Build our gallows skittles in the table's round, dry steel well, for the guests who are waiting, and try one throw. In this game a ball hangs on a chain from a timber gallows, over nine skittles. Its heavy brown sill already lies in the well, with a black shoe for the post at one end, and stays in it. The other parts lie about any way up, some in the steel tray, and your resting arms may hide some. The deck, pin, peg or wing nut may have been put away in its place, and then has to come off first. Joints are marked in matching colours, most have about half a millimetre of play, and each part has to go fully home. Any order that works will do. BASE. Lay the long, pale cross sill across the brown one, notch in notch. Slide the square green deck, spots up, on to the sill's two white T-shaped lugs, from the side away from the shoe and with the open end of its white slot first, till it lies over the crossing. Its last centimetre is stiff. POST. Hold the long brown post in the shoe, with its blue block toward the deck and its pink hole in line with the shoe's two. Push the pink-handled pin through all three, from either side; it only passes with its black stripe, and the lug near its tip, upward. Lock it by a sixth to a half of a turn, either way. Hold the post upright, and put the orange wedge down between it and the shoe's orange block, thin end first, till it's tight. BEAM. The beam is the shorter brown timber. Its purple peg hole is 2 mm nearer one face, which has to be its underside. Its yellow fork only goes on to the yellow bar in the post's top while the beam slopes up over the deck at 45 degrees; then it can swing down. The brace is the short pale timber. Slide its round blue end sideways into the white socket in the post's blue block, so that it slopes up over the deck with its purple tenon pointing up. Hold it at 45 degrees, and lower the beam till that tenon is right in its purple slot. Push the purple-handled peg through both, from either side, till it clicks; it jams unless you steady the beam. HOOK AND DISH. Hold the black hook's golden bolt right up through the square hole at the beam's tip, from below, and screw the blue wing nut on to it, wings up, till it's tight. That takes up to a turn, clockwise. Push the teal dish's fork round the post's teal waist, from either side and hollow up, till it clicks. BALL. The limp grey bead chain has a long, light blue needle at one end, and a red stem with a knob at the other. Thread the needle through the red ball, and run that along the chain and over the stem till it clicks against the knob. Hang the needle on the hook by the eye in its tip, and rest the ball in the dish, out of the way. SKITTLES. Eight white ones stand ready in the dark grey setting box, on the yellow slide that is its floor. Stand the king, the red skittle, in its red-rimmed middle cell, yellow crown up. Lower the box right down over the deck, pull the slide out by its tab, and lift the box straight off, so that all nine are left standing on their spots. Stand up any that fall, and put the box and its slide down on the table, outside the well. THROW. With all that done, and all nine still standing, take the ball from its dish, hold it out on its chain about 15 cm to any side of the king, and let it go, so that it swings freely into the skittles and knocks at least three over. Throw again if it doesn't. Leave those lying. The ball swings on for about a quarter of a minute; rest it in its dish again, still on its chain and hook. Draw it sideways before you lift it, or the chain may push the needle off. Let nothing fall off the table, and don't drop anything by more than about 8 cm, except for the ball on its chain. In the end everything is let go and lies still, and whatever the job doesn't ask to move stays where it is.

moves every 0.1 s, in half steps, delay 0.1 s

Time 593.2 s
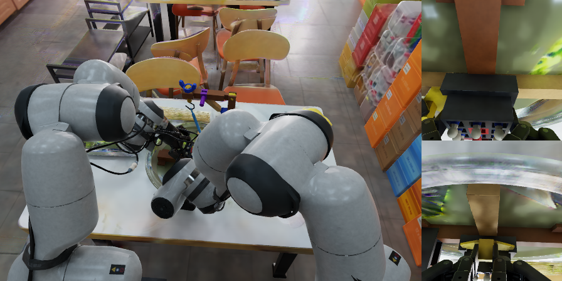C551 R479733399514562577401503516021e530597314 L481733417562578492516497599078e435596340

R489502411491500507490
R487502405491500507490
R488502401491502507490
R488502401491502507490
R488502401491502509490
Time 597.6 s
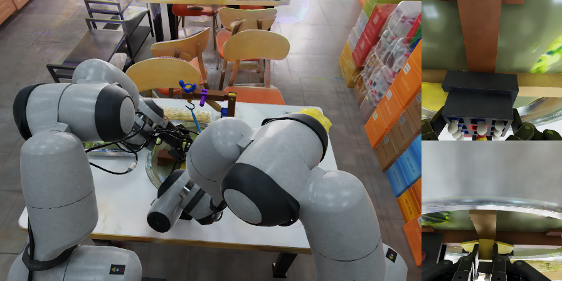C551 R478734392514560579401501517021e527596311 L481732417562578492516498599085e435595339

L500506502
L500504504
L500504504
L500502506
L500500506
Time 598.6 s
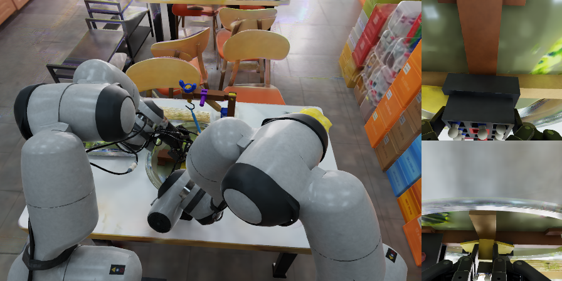C551 R478734392514560579401501517021e527596311 L481732417562578491517497599085e435595340

hold
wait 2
R502496500494496500490
R504496500490494497490
R504494498490494497490
R504494498492494495490
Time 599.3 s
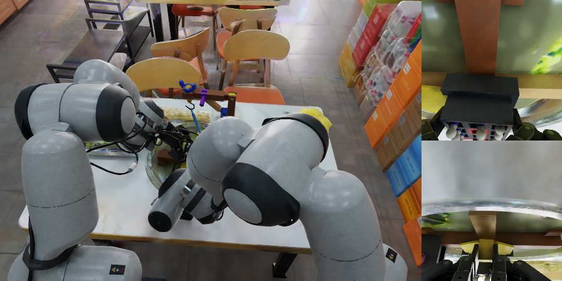C551 R478734392513562578401500517021e528596311 L481733417562578491517497599085e435595340

R502494494494494496490
R503494488496496496490
R501494482496496494490
R500494476496496494490
R500494476496496494490
R500494470496496494490
R499494464496496494490
R499494464496496494490
R497494458496496494490
R496494452496496494490
R496494450496496494490
R500500500500500500490
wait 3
R502496500494498500490
R504490500490494497490
R506488500488494497490
R506488504490494497490
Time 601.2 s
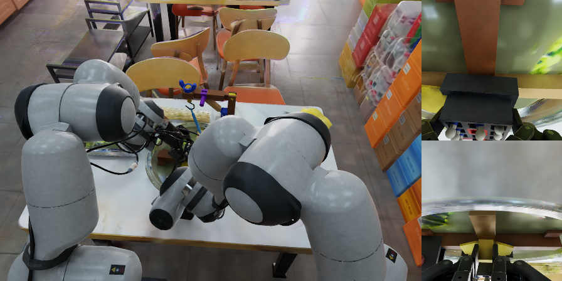C551 R478734392511564576401499516021e528595311 L481733417562578492517497599085e435595340

R508488507492496495490
R507488511494496496490
R500500500500500500490
hold
hold
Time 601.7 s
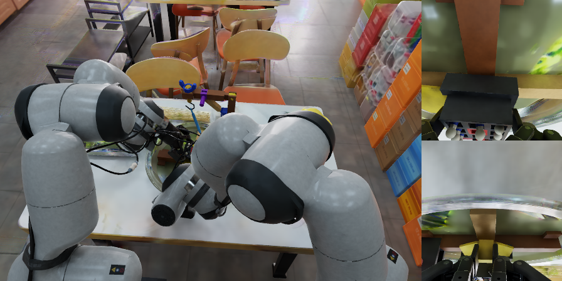C551 R478734392511565575401499515021e529595311 L481733417562578492517497599085e435595340

hold
R500500500500500500514
R500500500500500500513
R500500500500500500513
R500500500500500500506
hold
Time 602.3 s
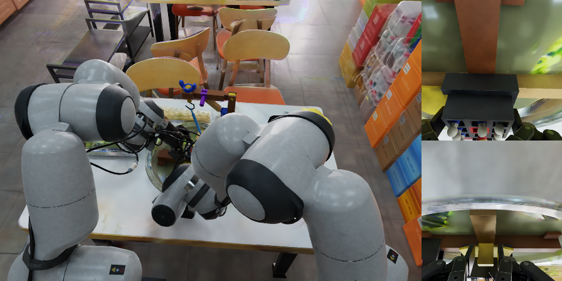C551 R478735392511565575401498515033e530595311 L481733417562578492517497599085e435595340

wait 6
R502490502494502500500
R504484504486504499500
R504486504486502499500
R504484504490502497500
R504486500494502498500
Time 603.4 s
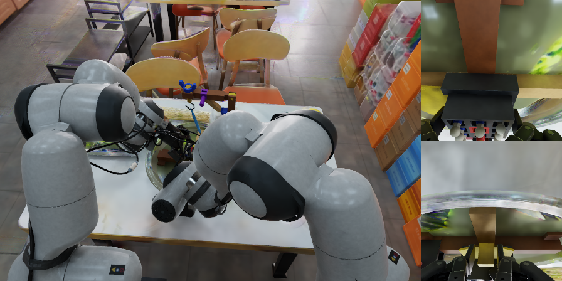C551 R478734393510568573401498516033e530595312 L481733417562578492517497599085e435595340

R502488494494502496500
R501492492494500496500
R503492492494500496500
R502492494
R502492496
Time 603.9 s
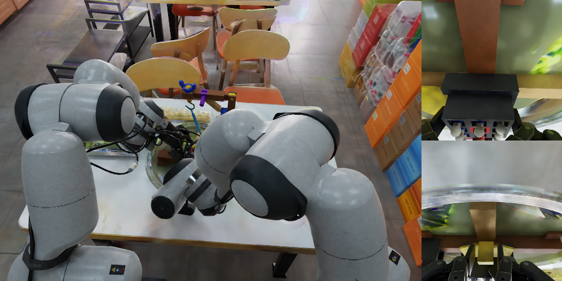C551 R478733393511569571401499516033e531594312 L481733417562578492517497599085e435595340

R504496496
R504500496
R504502496
R506502496
R506502496
R510504501
R514504505
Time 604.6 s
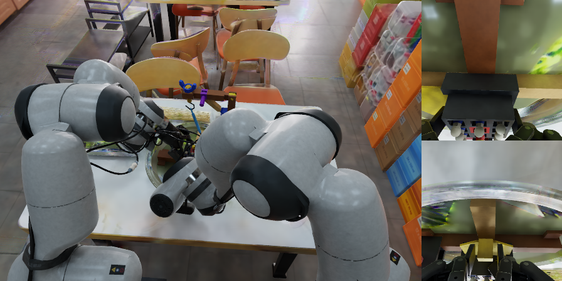C551 R478733393512570571401500516033e532594312 L481733417562578492517497599085e435595340

R512502505
R508502505
R504500504
hold
hold
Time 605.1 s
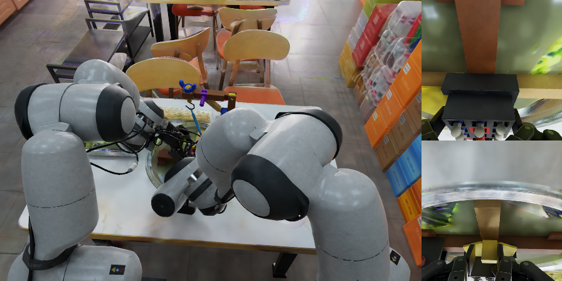C551 R479733393512570571401500517033e532594312 L481733417562578492517497599085e435595340

hold
hold
hold
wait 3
R496500502502500500466
R494500502502500500466
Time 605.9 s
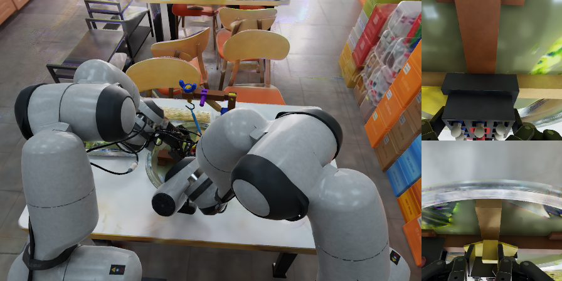C551 R480733393512570571401500517032e532594312 L481733417562578492517497599085e435595340

R494500502502500500468
R498500502502500500479
R498500502502500500479
R498500502502500500479
R496500496502502500490
R495500490
R495500486
R494500479
R494500475
R492500471
R493502465
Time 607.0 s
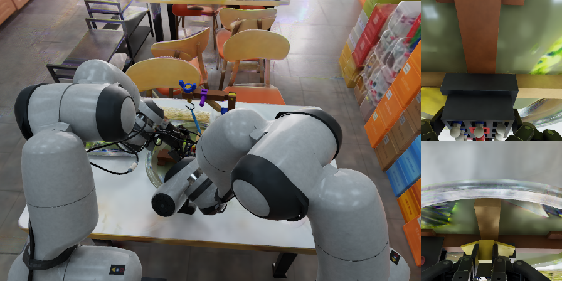C551 R479733393512569571401500517020e531594312 L481733417562578492517497599085e435595340

R491502459
R491502457
R490502453
R490502449
R490502449
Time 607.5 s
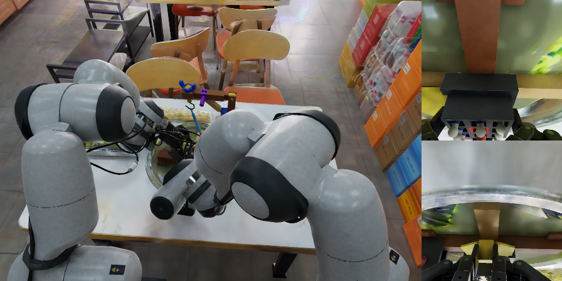C551 R479734391512569572401501517020e531593311 L481733417562578492517497599085e435595340

R492500451
R493498459
R495496465
R495494467500506502490
R495494467500506502490
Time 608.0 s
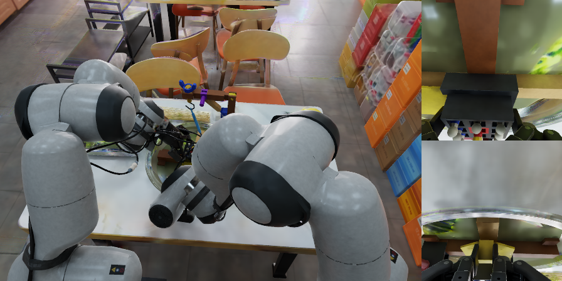C551 R478734386512569571401501515020e530593309 L481733417562578492517497599085e435595340

R494494469500506502490
R495494467498506502490
R495494467498506502490
R495494467498506502490
R495494465500506502490
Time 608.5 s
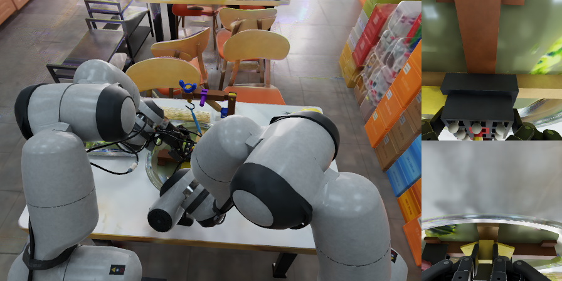C551 R477734383511569571401501515020e530592308 L481733417562578492517497599085e435595340

R495494465500508502490
R497494468500508502490
R499494468500508500490
R503494468500508500490
R504494472500508500490
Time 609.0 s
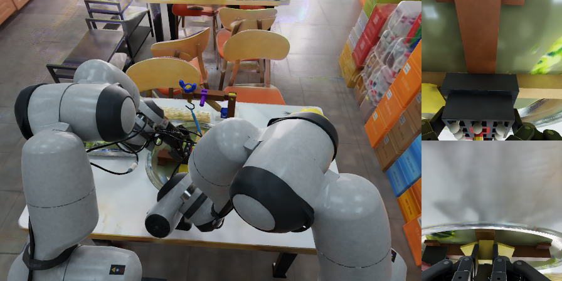C551 R475735379511569571401500514020e530592307 L481733417562578492517497599085e435595340

R506492476500508500490
R507492483500508500490
R509492487500510502490
R509492489500510502490
R509492489500508502490
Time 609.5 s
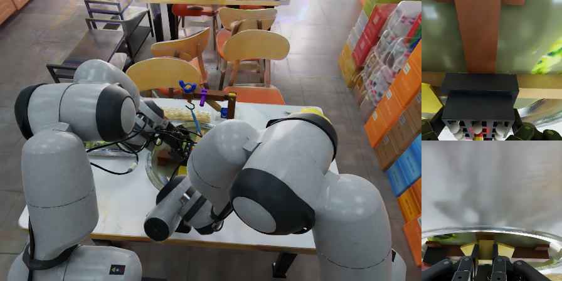C551 R475735377511569571401500515020e530591306 L481733417562578492517497599085e435595340

R505492490500506500490
R503494492
R502496496
hold
hold
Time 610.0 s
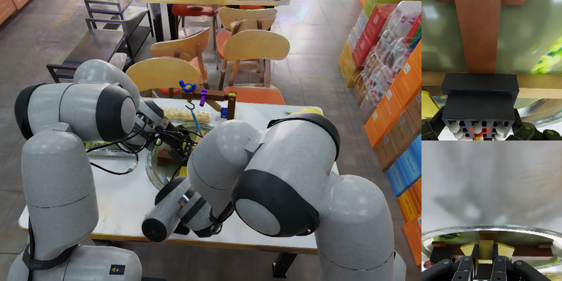C551 R476733376513569571402500518020e530591305 L481733417562578492517497599085e435595340

hold
hold
L500500500500500500460
L500500500500500500460
L500500500500500500460
L500502498500500500460
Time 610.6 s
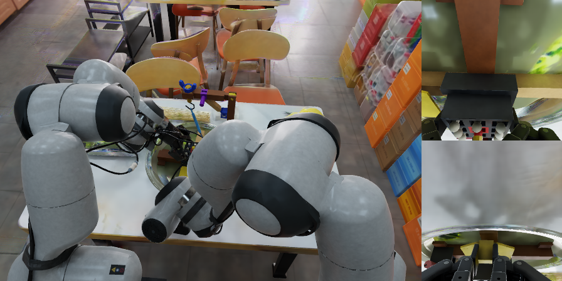C551 R476733376513569571402500518020e530591305 L481732417562578492516497599078e435595340

L500502498500500500460
L500502498500500500460
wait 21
L500498498
L500494498
L500492498
L500488498
L500484498
L500480498
L500478498
L500474498
L500472498
L500470498
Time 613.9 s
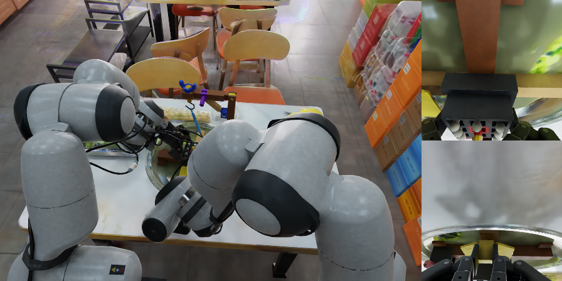C551 R476733376513569571402500518020e530591305 L481732417562578492516497599078e435595339

L500468498
L500468498
L500466498
L500464498
L500464498
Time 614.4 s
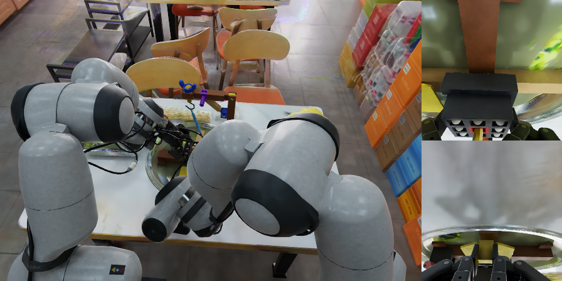C551 R476734376513569571402500518020e530591305 L481730417562578493516496599078e435593338

L500462498
L498462500
L498462502
L498462506
L495462510
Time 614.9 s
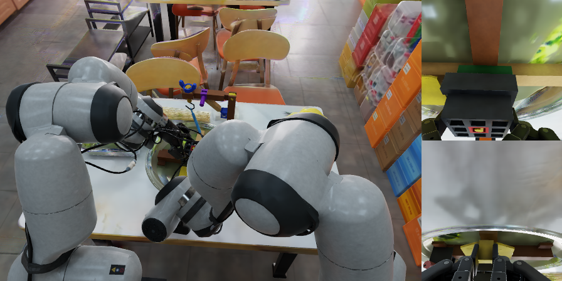C551 R476734376513569571402500518020e530591305 L482727416563578493517496598078e435591336

L495462512
L493464511
L493464509
L491464509
L491456509
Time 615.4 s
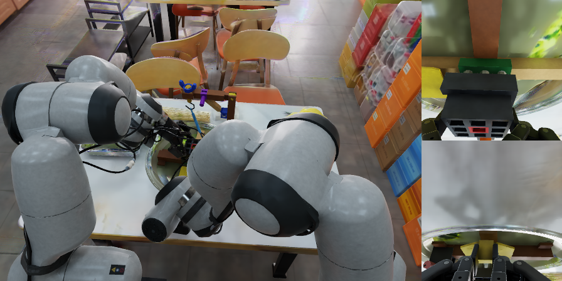C551 R476734376513569571402500518020e530591305 L482723416563577493517495598078e435590334

L489450511
L489444511
L487440511
L487440509
L487440509
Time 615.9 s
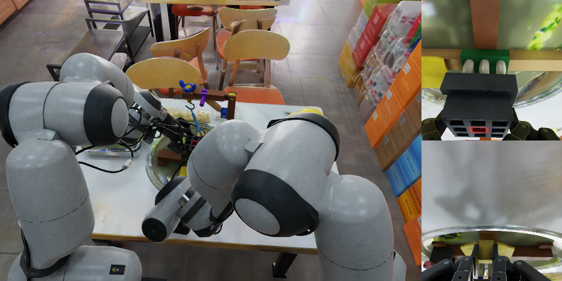C551 R476734376513569571402500518020e530591305 L483716416563577493517495598078e435587330

L487440509
L487442509
L487454509
L487466509
L487476509496500504490
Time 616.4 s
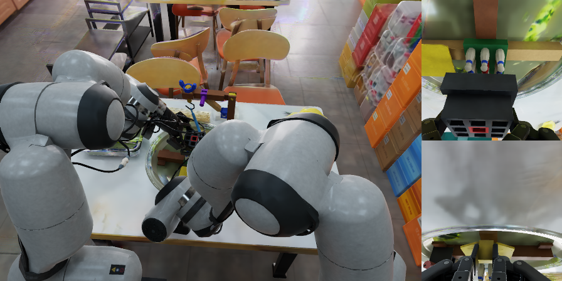C551 R476734376513569571402500518020e530591305 L482711415563577493517496598078e434585327

L487482511496500504490
L489482513
L495486516
L501492514
L503498508
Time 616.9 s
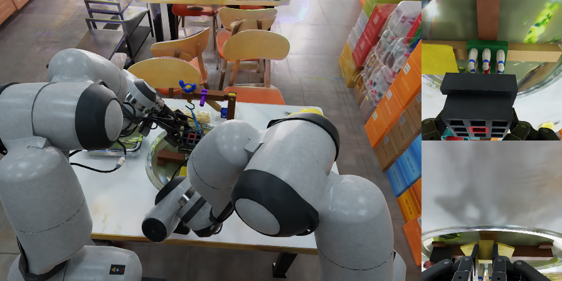C551 R476734376513569571402500518020e530591305 L480708416562578492517497599078e434584326

L504502504
L504506502
L504506500
L502506500
L502506502
L500506502
L500506502
L500506502
L500504504
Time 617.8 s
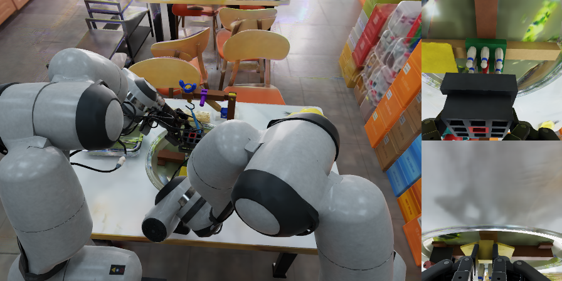C551 R476734376513569571402500518020e530591305 L481708416562578491517498599078e434584326

L500502504
L500500504
hold
hold
hold
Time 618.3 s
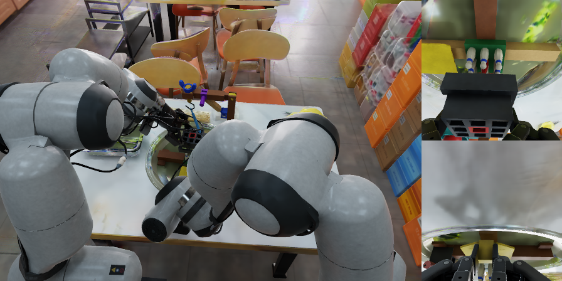C551 R476734376513569571402500518020e531590305 L481708417562578491517498599078e434584327

hold
R524492482500502504490 L477492488
R545484465498502506490 L454484476
R568474449497504510490 L435478463
R566468453497504510490 L443474459
R576460450501504510490 L438470449
R582458448503506510490 L432468441
R591460445503506510490 L425468434
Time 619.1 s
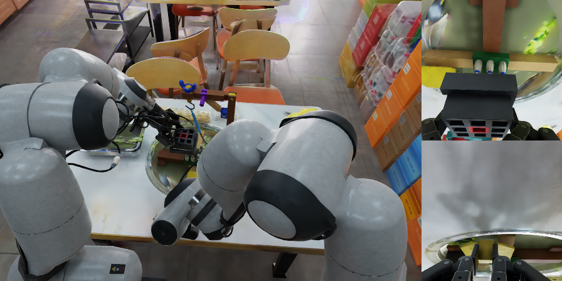C551 R487732368514572568402499521020e536585301 L469707414561578491515499599078e432583324

R576466454503506510490 L440470441
R580466458505506510490 L439474439
R585466461507510509490 L437478437
R595468459507512509490 L429480432
R577472468508508507490 L442482441
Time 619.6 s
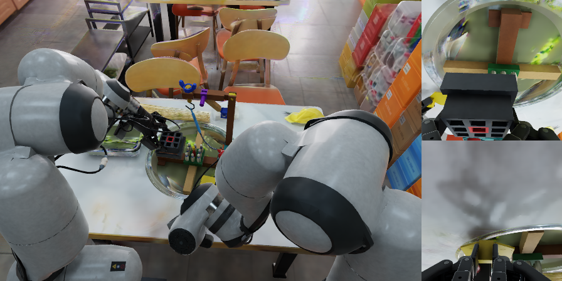C551 R499729362516573567403497526020e543580295 L458705408561579491515499599078e429580319

R582470474508512507490 L440484441
R590470481508514505490 L440486441
R602472484510520505490 L433488437
R585474487510516505490 L446488444502504496490
R589472495510520503490 L444492443
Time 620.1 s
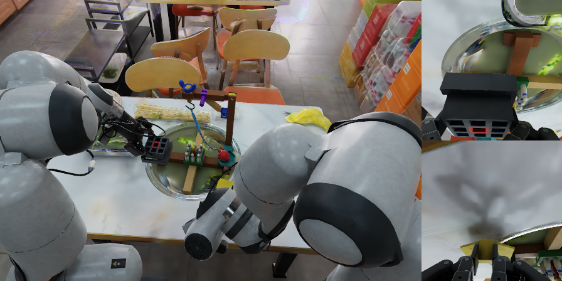C551 R514728358521572566406497534020e549577291 L445705401561578491515500599078e426579316

R592472505508524503490 L442496441
R603472512508528501490 L435500439
R586474509508524501490 L450496446
R585474515506526500490 L450498446
R587474521504528500490 L448502444
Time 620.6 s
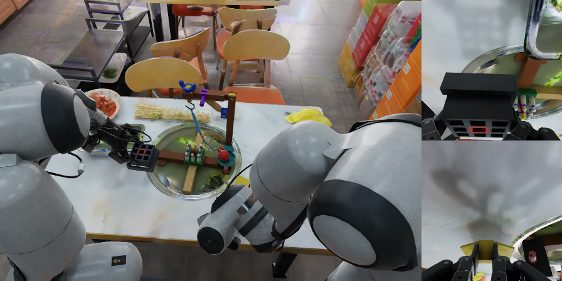C551 R527726361530571564411497545020e553575290 L434708395561578490515500599078e423578314

R596472530504532500490 L441506439
R578474522504524498490 L454502448
R578474528502524498490 L456508448
R576472534500524498490 L456514450
R583470547500526498490 L452522448
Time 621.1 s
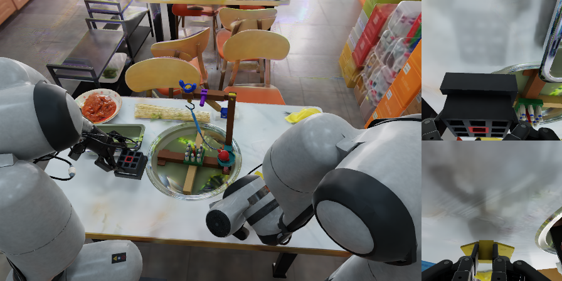C551 R541725367540571558420497559020e556575291 L423710389561579491515500599078e421578314

R563472541500520498490 L461518457
R563472545500520498490 L477528466
R563474547500520500490 L490538475
R568474554498524500490 L498548480
R555480544498518500490 L499542486
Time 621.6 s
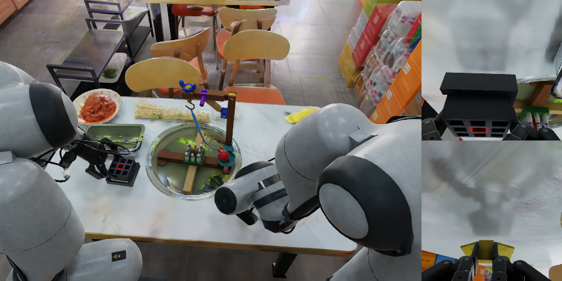C551 R554722376549571551428499570020e559575293 L417715384562578490516500599078e419579315

R557484547498520500490 L501542490
R558488549498520500490 L502538494
R560492551496522500490 L504536500506500496490
R549522542496516500490 L506538502506498496490
R534550533498510500490 L508540505506498496490
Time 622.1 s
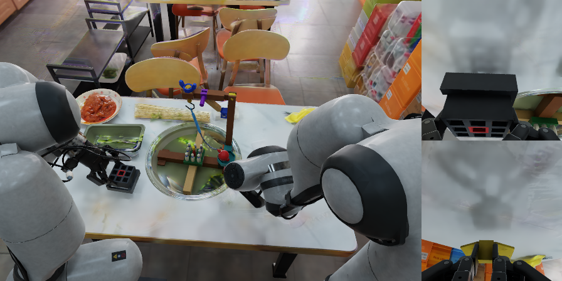C551 R565718384554572544437499578020e561576296 L416723382561579488517502599078e418582320

R517570517 L510540505506500496490
R505576512 L512538505506500494490
R499556512 L511526507506500494490
R499548514 L509522509508500495490
R497540514 L509516509508500495490
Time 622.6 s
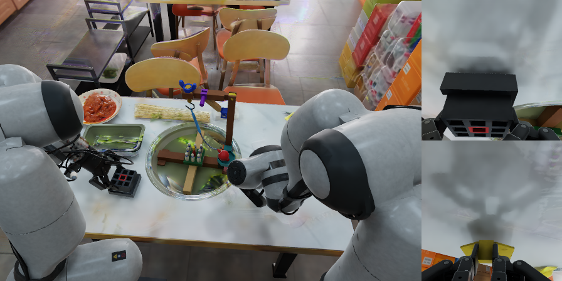C551 R567728385556573540439503579020e557579304 L416729382561579488516502599078e417584324

R497530514506500500490 L509512509508500495490
R497528512 L509512507508500495490
R497526512 L509512507508500497490
R497524510506500500490e496516528 L509512507506498496490
R497524510506500500490e496516528 L509510507506498494490
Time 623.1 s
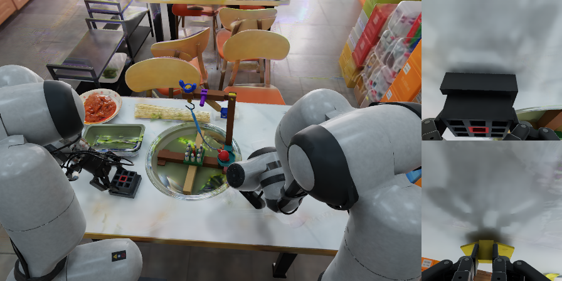C551 R567733385556573540439503579020e555582308 L416730382561579488517502599078e416585325

R497526510506500500490 L511508507506498494490
R499518510506500498490 L509508507506498494490
R499518510508500499490 L510508505506500496490
R497518510508500499490 L510508505506500496490
R497516510508500501490 L508508503506500496490
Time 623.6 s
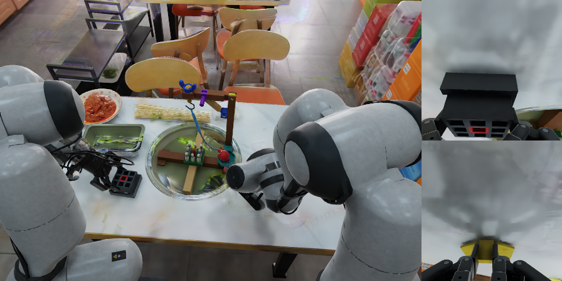C551 R567735385556573540439503579020e555583311 L417731383561578489517500599078e416585325

R497512508506500500490 L506506500
R499510508506498500490 L502506498
R500510506 L502506496
R500510506 L502504496
R498510506 L502504496
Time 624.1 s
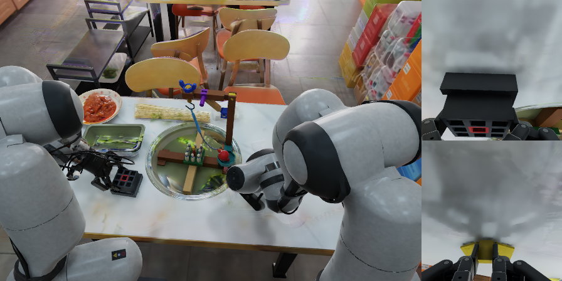C551 R567736386555573541439502579020e554584312 L417731383562578491516498599078e416585326

R498508504 L502504496
R498506504 L502504496
R498504502 L502504496
R498504502 L502504496
R500504500 L502504496
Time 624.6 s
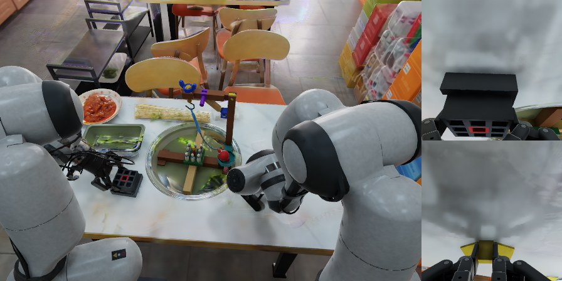C551 R567736386555572542439500579020e554584312 L417731383562578491516498599078e416585326

R500504500 L502504496
R502500502 L502504496500500500514
R504494502 L502504496500500502511
R504494502500500500516 L498488498500500502511
R504494502500500500516 L494472498500500500507
